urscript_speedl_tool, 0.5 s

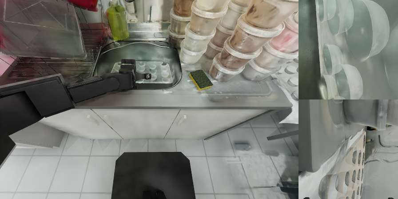R 550 337 129, -13 24 96, -3 -97 24, 54. L -99 455 421, 0 62 79, -1 79 -62, 100. Base. Camera 398, 0 87 49, 100 0 0

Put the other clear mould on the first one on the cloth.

speedl(in_tool([0.104, 0.006, 0.016, -0.05, 0.21, 0.03]), a=5) # right
rq_move(88) # right
speedl(in_tool([-0.001, -0.016, -0.037, 0.09, 0.02, -0.01]), a=5) # left
rq_move(195) # left
set_base([0.000, 0.000, 0.000])
